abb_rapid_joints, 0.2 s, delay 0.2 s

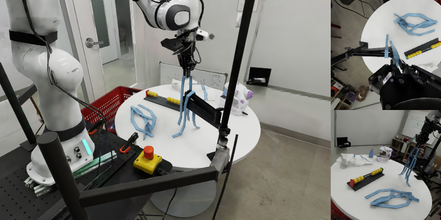R joints -5 8 -14 -127 1 138 10, 528 -185 335, 6 -3 -100, 49 87 0, 19. Camera -259 -560 687, 71 45 -54, 53 -85 0
MoveAbsJ [-4.8,7.6,-14.4,-127.3,0.9,138.4,10.1], vmax, fine, tool0;
g_MoveTo 19.1;

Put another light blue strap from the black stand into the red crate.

MoveAbsJ [-4.9,7.1,-14.4,-127.8,0.8,138.5,10.1], vmax, fine, tool0;
g_MoveTo 0.2;
